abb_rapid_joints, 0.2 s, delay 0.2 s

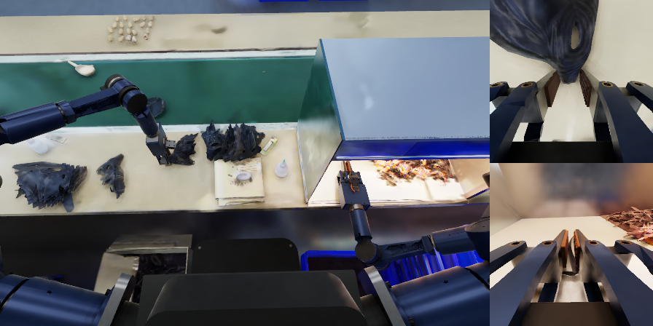R joints -71 49 -101 125 -88 -44, 438 -377 15, 98 -8 -20, -8 -100 -1, 8. L joints 9 49 -74 83 -69 -139, 480 287 6, 1 0 -100, -100 -9 -1, 29. Camera 8 7 871, 46 -1 -89, -2 -100 0
T_ROB_R: MoveAbsJ [-71.2,49.4,-101.2,124.7,-88.4,-43.7], vmax, fine, tool0;
T_ROB_R: g_MoveTo 7.7;
T_ROB_L: MoveAbsJ [9.2,48.6,-73.8,82.6,-69.5,-139.4], vmax, fine, tool0;
T_ROB_L: g_MoveTo 28.7;

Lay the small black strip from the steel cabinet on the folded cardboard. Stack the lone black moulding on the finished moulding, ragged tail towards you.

T_ROB_R: MoveAbsJ [-71.3,48.2,-103.5,124.7,-89.1,-45.0], vmax, fine, tool0;
T_ROB_R: g_MoveTo 0.0;
T_ROB_L: MoveAbsJ [8.4,47.8,-74.4,82.2,-70.2,-139.3], vmax, fine, tool0;
T_ROB_L: g_MoveTo 0.0;
